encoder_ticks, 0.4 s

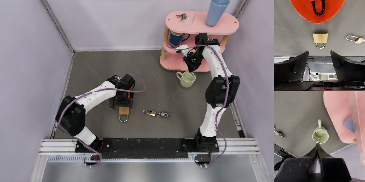R joints 1 115 112 -72 -16 -48, 422 -277 166, 23 28 -93, 77 -63 0, 1. L joints -39 91 66 -60 -7 -36, 209 138 93, 14 4 -99, -3 -100 -4, 83. Camera -162 18 949, 49 3 -87, 0 -100 -4
2058,3353,3323,1227,1867,1506,1,1607,3082,2798,1371,1970,1635,83

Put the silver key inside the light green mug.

2057,3360,3324,1224,1867,1510,0,1607,3061,2818,1348,1973,1634,84
